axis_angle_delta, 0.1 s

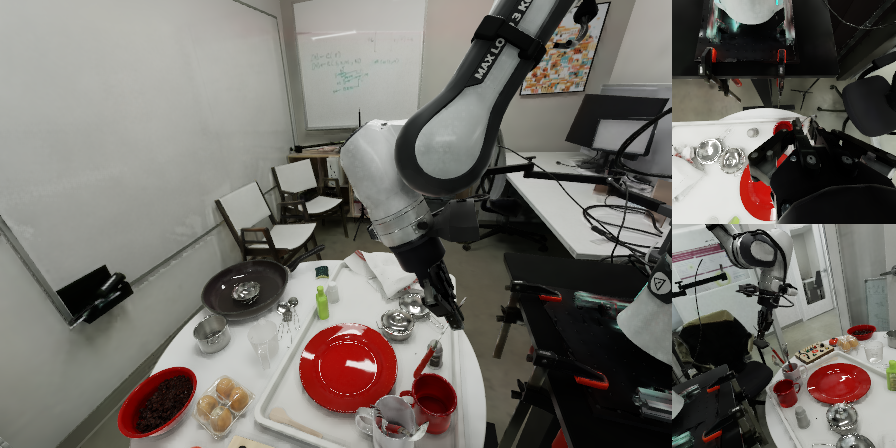R 356 92 314, -49 13 -86, 10 99 9, 17. Camera 424 463 669, 29 -85 -44, -95 -29 -8

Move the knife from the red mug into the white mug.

position: 4.4 3.8 -0.1; rotation: 0.13 0.43 -0.89 15.0; gripper: 0.0
